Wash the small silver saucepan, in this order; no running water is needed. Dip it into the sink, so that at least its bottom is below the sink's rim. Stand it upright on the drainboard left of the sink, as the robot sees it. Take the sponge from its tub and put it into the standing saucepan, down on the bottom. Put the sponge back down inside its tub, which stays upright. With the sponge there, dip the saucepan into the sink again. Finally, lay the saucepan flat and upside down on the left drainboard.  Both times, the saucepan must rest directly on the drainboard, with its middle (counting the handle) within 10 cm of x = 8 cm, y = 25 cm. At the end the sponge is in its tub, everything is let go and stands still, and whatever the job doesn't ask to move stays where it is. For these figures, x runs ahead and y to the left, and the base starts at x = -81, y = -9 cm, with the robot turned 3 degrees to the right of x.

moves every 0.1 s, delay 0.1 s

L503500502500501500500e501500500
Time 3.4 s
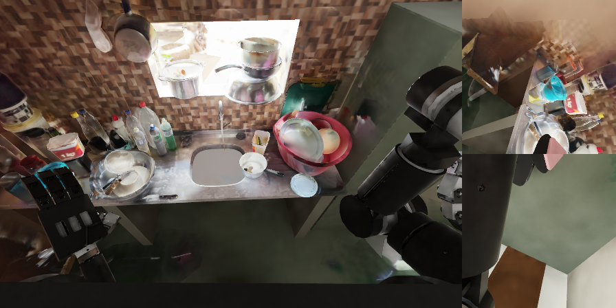C549 R627603286499597526577517439117e579613301 L378648319497538593594531490122e369652214 E500548

L509502507501504500500e504500499
L519505513503507500500e508501497
L528508518503510499500e513501496
L538513522502514499500e516501494
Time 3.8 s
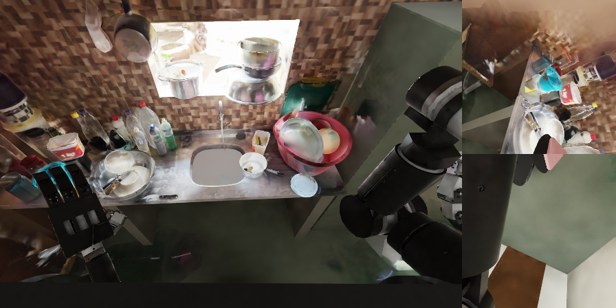C549 R627603286499597526577517439117e579613301 L387650325508534594593531481122e373653213 E500548

L546519523501517499500e519501493
L554527522499519497500e522500492
L561536519496520496500e524500492
L566544513493521495500e525499492
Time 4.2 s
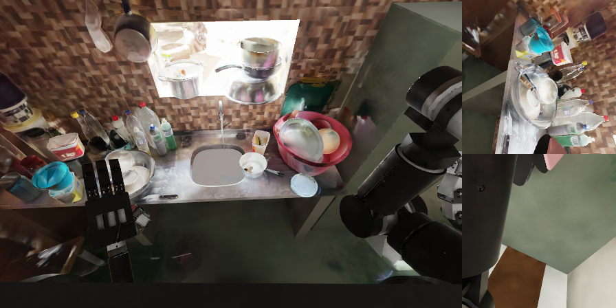C549 R627603286499597526577517439117e579613301 L407659334533533588586527458122e380653210 E500548

L569552506490522493500e525498491
L570559497487522492500e525497490
L568563487485521492500e525496491
L565564478483519491500e524496491
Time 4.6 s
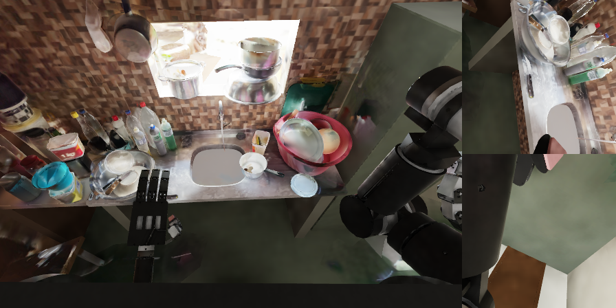C549 R627603286499597526577517439117e579613301 L442686334568541561566504425122e392652206 E500548

L560562471482516491500e523495492
L553556467482514491500e521495493
L545549465483512491500e517495494
L535539468486509493500e514496495
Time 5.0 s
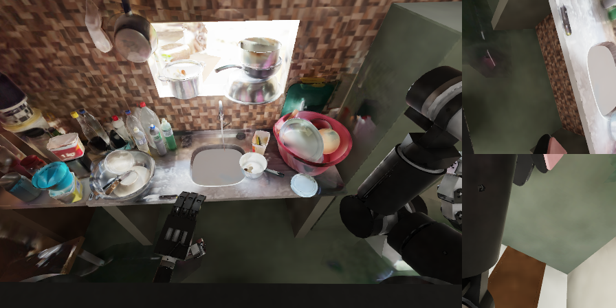C549 R627603286499597526577517439117e579613301 L463708322583542536548477415122e400650204 E500548

L525528475489506496500e511497497
L514515485494503498500e506498498
L505505495e502499499
hold
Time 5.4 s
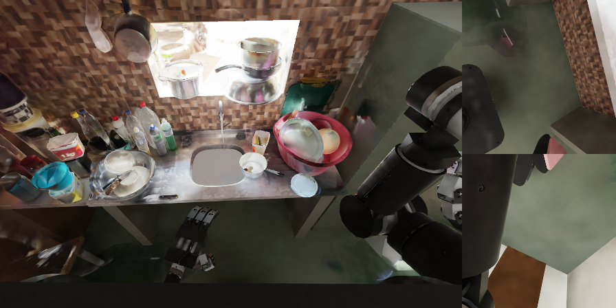C549 R627603286499597526577517439117e579613301 L472718313588541524540463416122e404649202 E500548

hold
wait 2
R502500499e501501500
R508500495498502498500e505504499
R515501489495505496500e512510497
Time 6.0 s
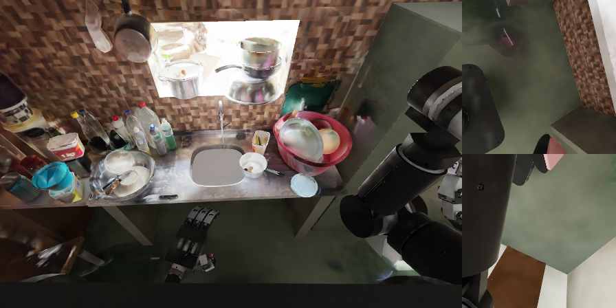C549 R628603285499597525577517438117e580614301 L472718313588541524540463416122e404649202 E500548

R522501483492508494500e518515496
R529500478490510492500e523519494
R535497471488512490500e529523491
R538493464485514488500e534526487
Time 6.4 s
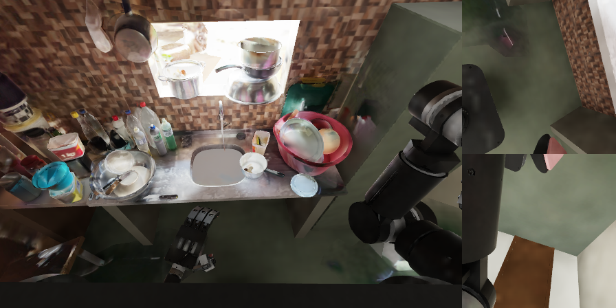C549 R638603277512599512569500428117e588621298 L472718313588541524540463416122e404649202 E500548

R540487458482515486500e539529482
R540479453479516484500e545530476
R538470449477517483500e550530470
R534459447474518481500e555529463
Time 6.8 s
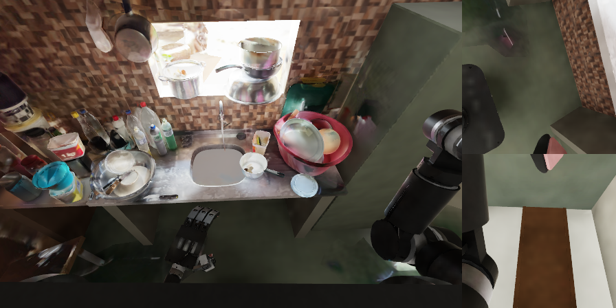C549 R656595258533592479548465420117e606633289 L472718313588541524540463416122e404649202 E500548

R527448449471519479500e559527455
R519437454468519477500e562522447
R508427463465519476500e564515440
R497418477463520475500e566506436
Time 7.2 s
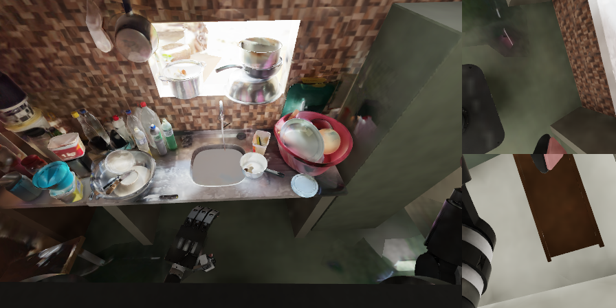C549 R666566236546551427502417444117e634642266 L472718313588541524540463416122e404649202 E500548

R485415494462521474500e568494434
R474416512462522473500e568483432
R464422532461522472500e566470432
R455433552460522471500e564457433
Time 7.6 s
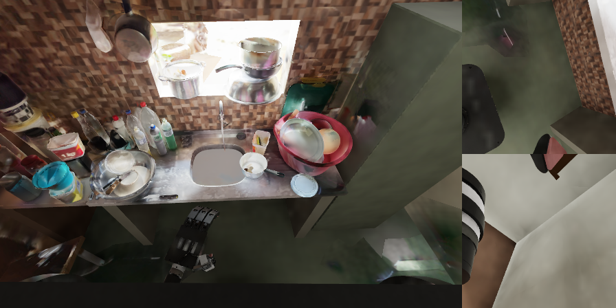C549 R657534239528492404461408496117e659638242 L473718313588541524540463416122e404649202 E500548

R449449569460523470500e560444439
R446468584462523469500e556432447
R446490594464522467500e551422460
R448512599465521465500e544414472
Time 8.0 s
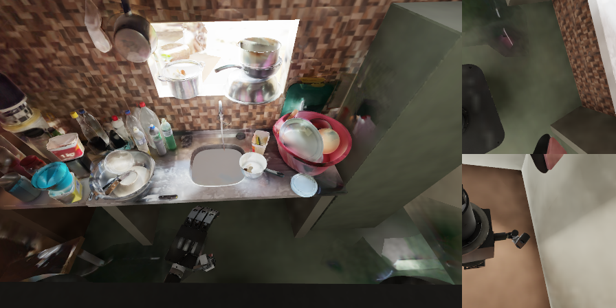C549 R635515271479437425437450560117e684614218 L473718313588541524540463416122e404649202 E500548

R452533599468521465500e536409487
R456552596471519464500e529407504
R461566590474515463500e521408521
R466577581478513462500e512412537
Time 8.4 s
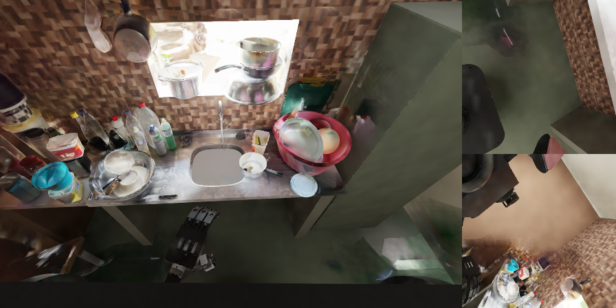C549 R616532314427438472453517586117e698576215 L473718313588541523540463416122e404649202 E500548

R469584571481510462500e503422550
R472587561484507464500e494432561
R471589552488504466500e486443571
R469589543490501468500e479457578
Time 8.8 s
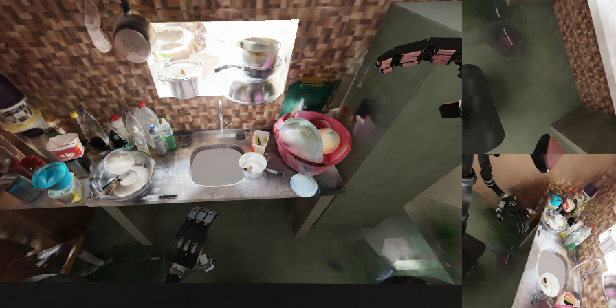C549 R604568344401484497488557582117e698545237 L473718313588541524540463416122e404649202 E500548

R466586534492498471500e472471581
R461583526495495473500e466485582
R455578518496494477500e461496580
R451573511499492479500e457506575
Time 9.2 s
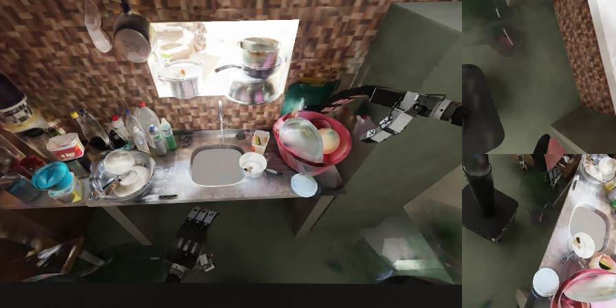C549 R587609360405531493515563576117e684535274 L472718313588541524540463416122e404649202 E500548

R446569502499492484500e454518569
R443564495500491487500e453526561
R440558488501491489500e452532553
R440551483501492493500e453536545
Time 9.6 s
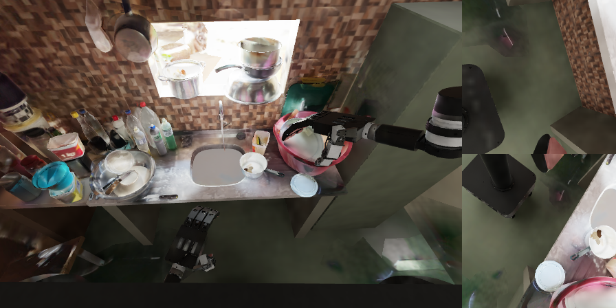C549 R567633360414549484519560578117e667541298 L472718313588541524540463416122e404649202 E500548

R440544478500492495500e455537536
R443537476501493496500e457538529
R446530475501494499500e460536522
R451525474500495500500e464533516
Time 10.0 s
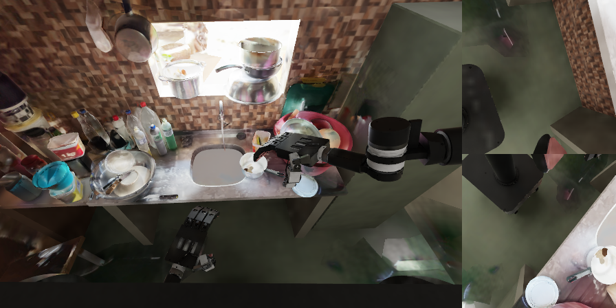C549 R543651351420555476515557581117e649556313 L472718313588541524540463416122e404649202 E500548

R458520476500496500500e468529512
R465515478500497500500e473525508
R472510482e479520505
R480506487500498501500e485514503
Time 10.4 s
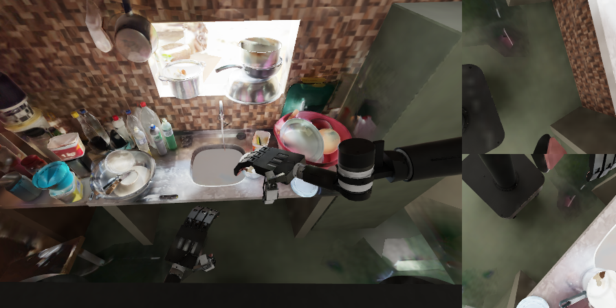C549 R525659341422556472511556582117e636568318 L472718313588541524540463416122e404649202 E500548

R488503492e492507501
R496501497e497503500
hold
hold
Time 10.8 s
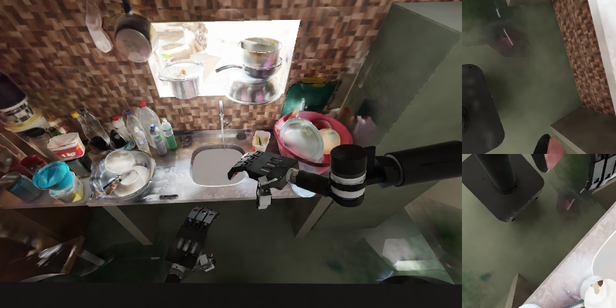C549 R522659339422555471509556582117e633571318 L472718313588541524540463416122e404649202 E500548

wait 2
B505502496
B509504492
B514505489
B518507486
B520508485
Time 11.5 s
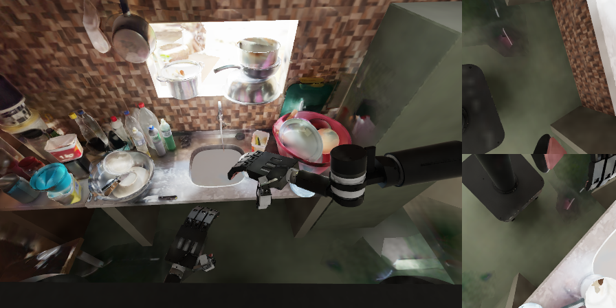C549 R522659340421555472510556582117e633571319 L473718314588541523539463416122e403649204 E500548

B520509484
B521509483
B521509483
B521509483
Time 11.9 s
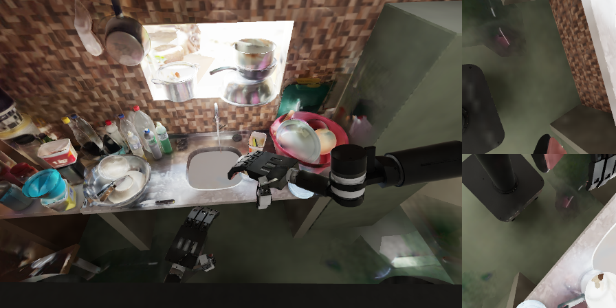C548 R525658342421555472511556582117e635570319 L475717316588541522538463415122e405648206 E500548

B521509483
B520509483
B520509483
B520509483
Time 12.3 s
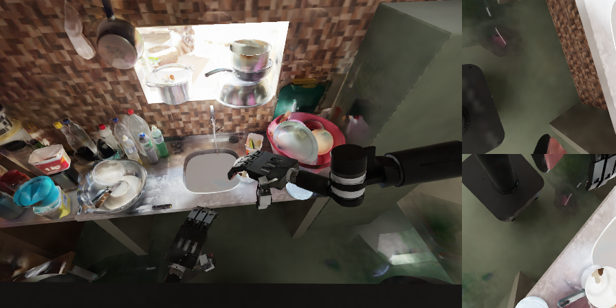C549 R521662340422555470508556582117e632574321 L472721313588541525541463416122e405651202 E500548

B521509483
B521509483
B521509483
B521509483
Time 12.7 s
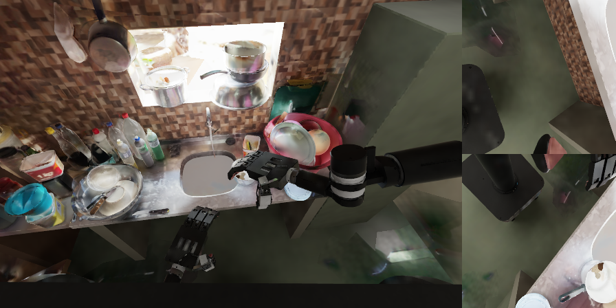C548 R524659345421555472510556582117e635571323 L475718318588541523539463416122e405648208 E500548

B521509483
B520509483
B520509483
B520509483
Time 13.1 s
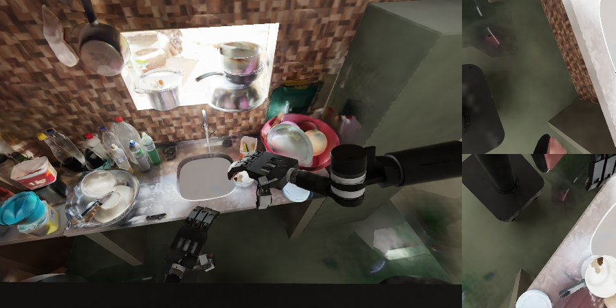C549 R523663337421555472510556582117e633575315 L473722311588541522539463415122e403653202 E500548

B520509483
B521509483
B521509483
B521509483
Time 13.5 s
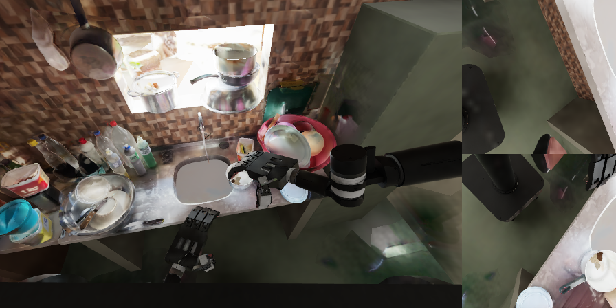C548 R522659343421555472511556582117e633571320 L473718317588541522538463415122e402649208 E500548

B521509483
B521509483
B520509483
B520509483
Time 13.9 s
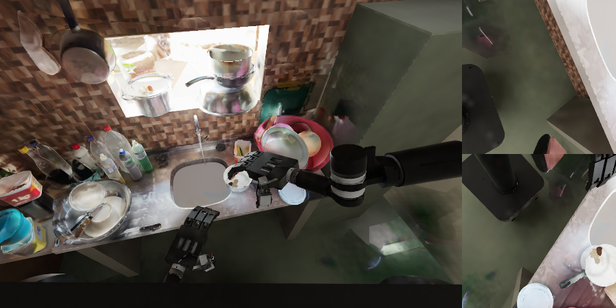C548 R523660341421555472510556582117e634572320 L474719315588541523539463416122e404650205 E500548

B520509483
B520509483
B520509483
B521509483
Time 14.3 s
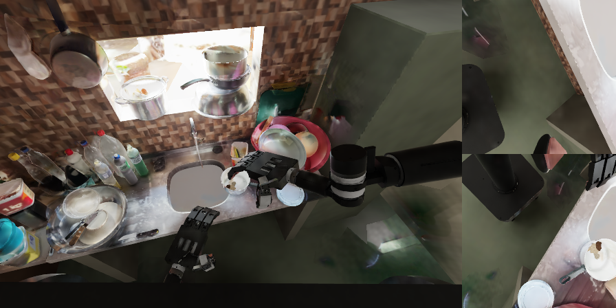C549 R522659342421555472510556582117e633571320 L473718316588541523539463415122e403649206 E500548

B521510483
B521510483
B520510483
B520509483
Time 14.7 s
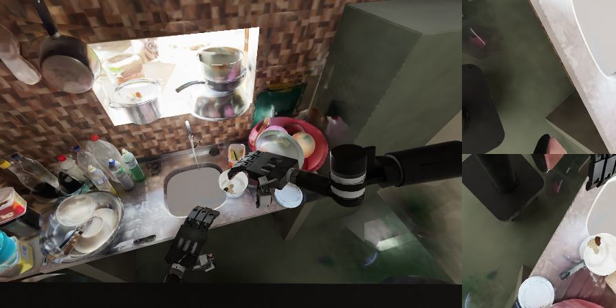C549 R522660340421555472510556582117e632572318 L472719314588541523539463415122e402650204 E500548

B520509483
B520509483
B520509483
B520509483
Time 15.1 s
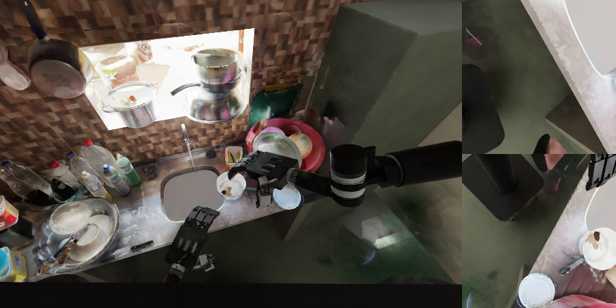C548 R521658342422555471510556582117e632569320 L472716315588541523539463416122e403647205 E500548

B520509483
B520509483
B521509483
B521510483
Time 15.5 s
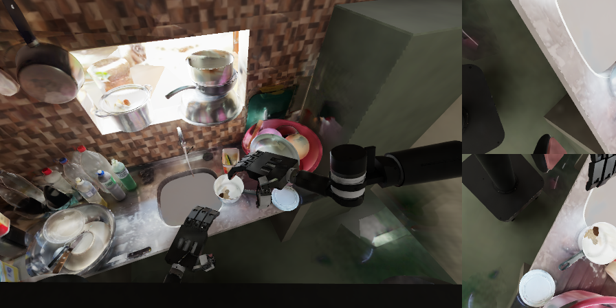C549 R520662338421555472510556582117e630573317 L470721312588541523539463416122e401651202 E500548

B521510483
B520510483
B520510483
B520509483
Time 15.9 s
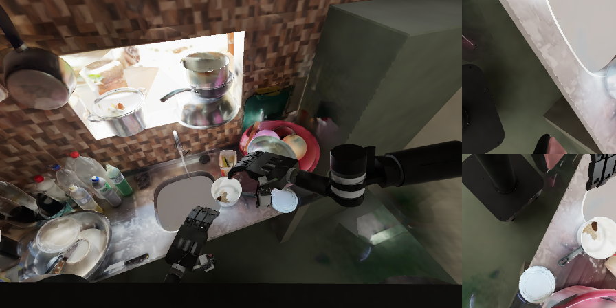C549 R522665340421555472510556582117e633576318 L472724314588541523539463415122e403654204 E500548

B520509483
B520509483
B520509483
B520509483
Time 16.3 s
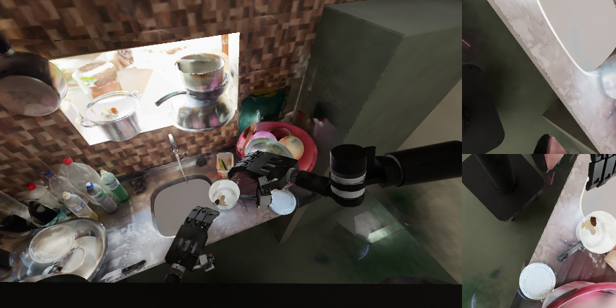C549 R522660338422555471510556582117e633572317 L473719312588541523539463416122e404650202 E500548

B520509483
B520509483
B520510484
B520510483
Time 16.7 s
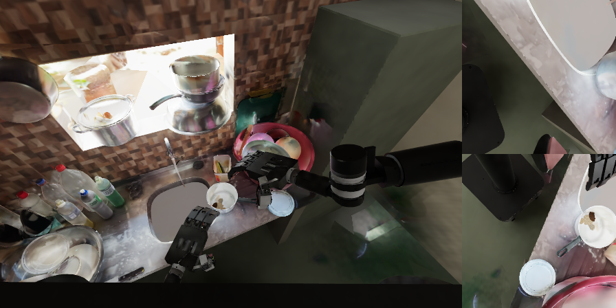C549 R523661341421555472510556582117e634573319 L474720315588541523539463415122e404651205 E500548

B520510483
B520510483
B520509483
B520509483
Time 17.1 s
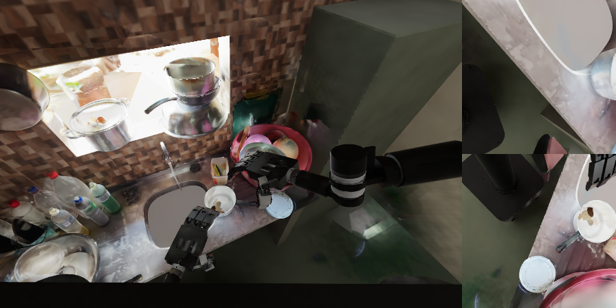C549 R520660341421555472510556582117e631571319 L471718314588541523539463415122e401649205 E500548

B520509483
B520509483
B521509483
B521509483
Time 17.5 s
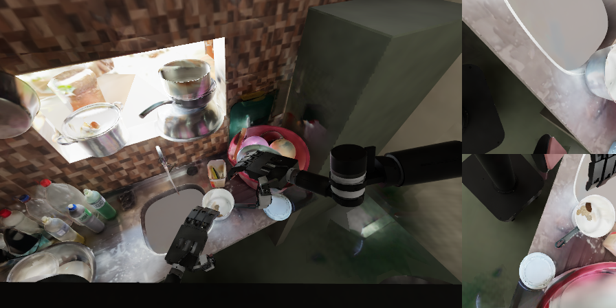C549 R525662341421555472510556582117e636574320 L476721315588541523539463415122e406652205 E500548

B521509483
B521508483
B521508483
B520508483
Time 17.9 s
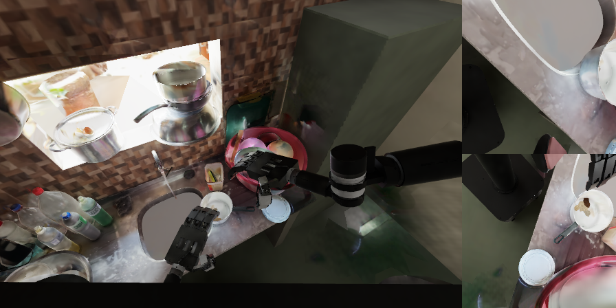C548 R522661339421555472511556582117e633573316 L472720313588541522538463415122e402651204 E500548

B521507483
B521507483
B521507483
B521507483
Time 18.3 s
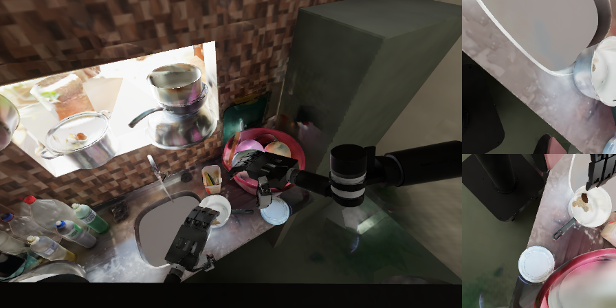C548 R524659342421555472510556582117e635570320 L474718316588541523539463415122e405648206 E500548

B521507483
B521507483
B521506483
B521506483
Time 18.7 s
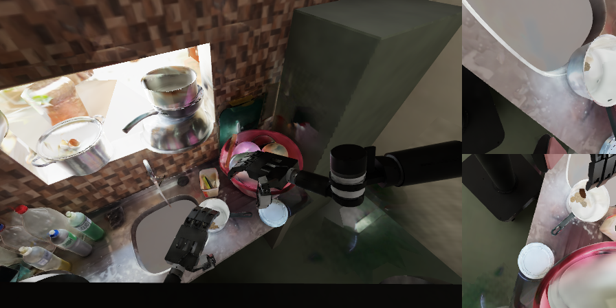C549 R524661341421555472511556582117e634573319 L474720316588541522538463415122e404650206 E500548

B521506483
B522507483
B522507483
B522507483
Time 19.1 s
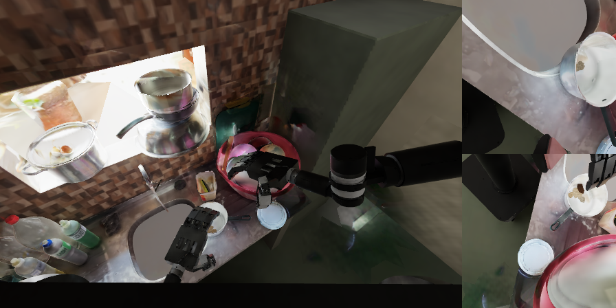C549 R523659341422555471509556582117e634571320 L474718314588541524540463416122e406649204 E500548

B522507483
B521507483
B521507483
B521507483
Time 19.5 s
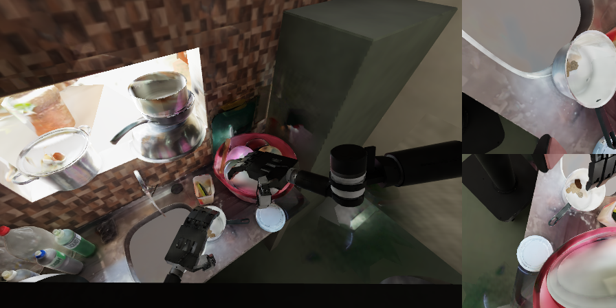C549 R527661338421555472510556582117e637573316 L477720313588541522539463415122e407650203 E500548

B521507483
B521507483
B521507483
B517505487
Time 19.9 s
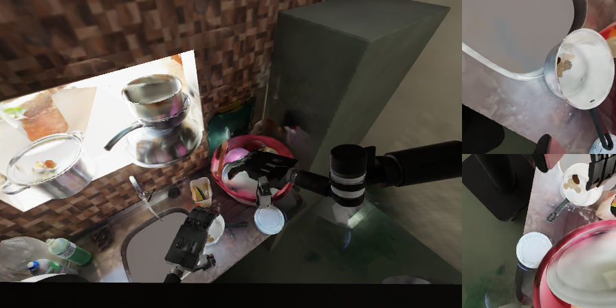C549 R524658342421555472511556582117e634569319 L474717316588541522538463415122e404647206 E500548

B512503491
B508502494
hold
hold
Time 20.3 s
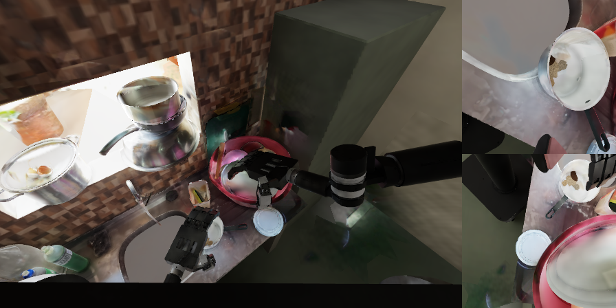C548 R521662344421555472510556582117e632574322 L472721318588541522539463415122e402652208 E500548

hold
hold
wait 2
L501503504500500500479
L502507509500500500479
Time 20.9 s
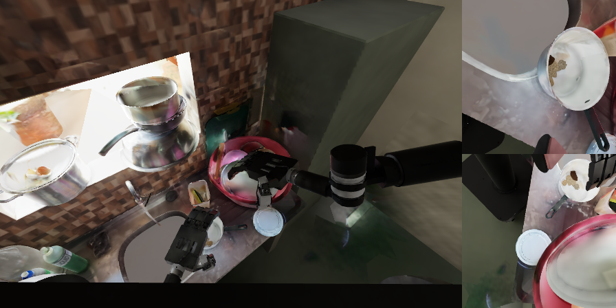C548 R521662339421555472511556582117e631574317 L471721314588541522538463415098e401652205 E500548

L503508511
L503506508
L503507508500500500483
L503508510500500500483
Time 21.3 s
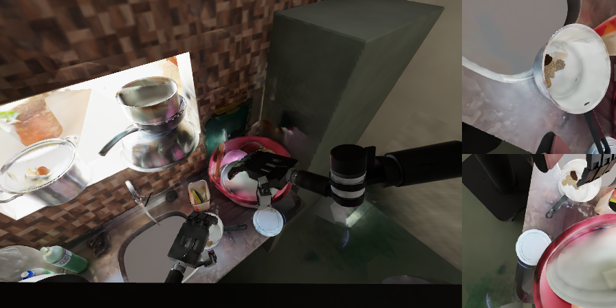C548 R521662339421555472511556582117e631574317 L472724317588541522538463415092e402653209 E500548

L504508511
L503506508
L503506508500500500484
L503508510500500500484
